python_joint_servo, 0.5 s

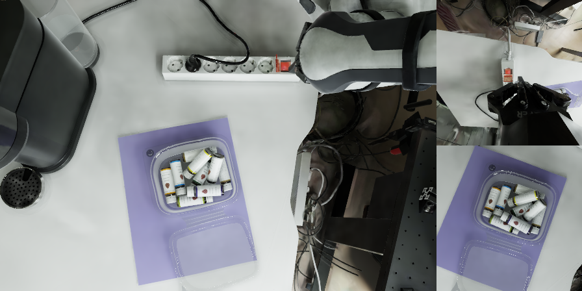R joints -19 21 -12 -131 36 155 -77, 478 -283 103, 20 7 -98, -25 97 2, 0. Camera 537 54 798, 6 -19 -98, -95 -31 0
arm.servo_j([-0.328, 0.365, -0.210, -2.290, 0.629, 2.713, -1.352])
arm.gripper.move(0.000)

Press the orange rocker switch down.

arm.servo_j([-0.403, 0.438, -0.160, -2.219, 0.703, 2.731, -1.470])
